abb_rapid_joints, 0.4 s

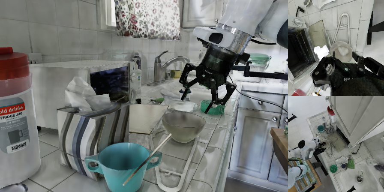R joints 3 -14 3 -164 -35 170 -37, 425 65 105, 36 -8 -93, -91 21 -37, 68. Camera 405 610 257, 29 -93 -24, -95 -31 2
MoveAbsJ [3.0,-13.8,3.1,-164.4,-35.0,170.0,-37.3], vmax, fine, tool0;
g_MoveTo 67.6;

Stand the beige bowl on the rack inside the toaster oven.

MoveAbsJ [5.1,-17.7,5.6,-166.8,-33.6,167.0,-32.9], vmax, fine, tool0;
g_MoveTo 67.8;
